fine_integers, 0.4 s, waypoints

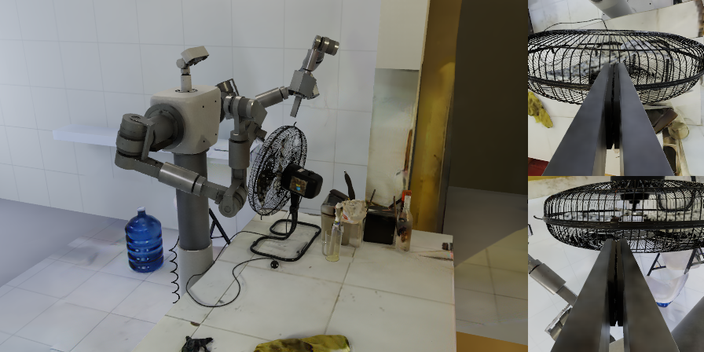R 335 -41 511, 4 81 -58, -26 -55 -79, 0. L 382 239 555, -22 -28 -94, 9 95 -31, 0. Camera 941 -1678 998, -32 88 -34, 94 34 0
33481,-4079,51098,-21683,3110,1066,0,38155,23945,55525,-1858,-29015,4417,0

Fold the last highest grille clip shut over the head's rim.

33484,-4082,51097,-21690,3101,1046,0,37236,22698,55218,-2199,-28769,4493,0
